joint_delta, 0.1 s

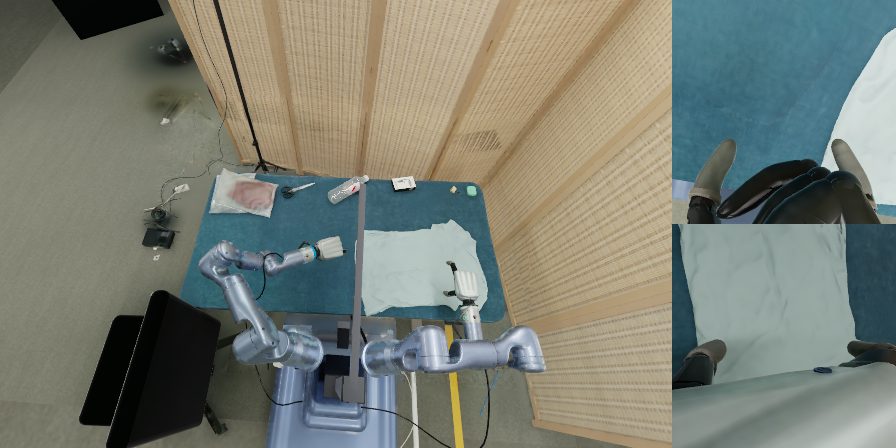R joints 4 -66 -1 -97 -86 90 -11, 306 -393 185, 43 38 -82, 89 -3 45, 100, tips -5 72 141, -10 160 142, -27 84 109, -35 83 78, -49 87 64. L joints -63 -70 -8 -98 83 33 42, 396 64 133, -8 -13 -99, 39 -92 10, 75, tips 28 76 134, 42 139 145, 49 71 98, 49 79 70, 60 81 55. Camera -84 29 1343, 45 2 -89, 7 -100 1

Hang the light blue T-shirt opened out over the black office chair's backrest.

L459452495515465477563497
